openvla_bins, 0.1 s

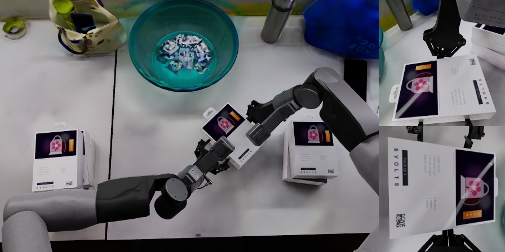R 179 -19 1008, -44 24 87, -65 -75 -12, 0. L 80 77 982, 47 -35 81, 69 72 -9, 70. Camera 1021, 0 -32 -95

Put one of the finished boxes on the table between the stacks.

127 129 131 128 128 127 0 127 129 130 128 128 126 255
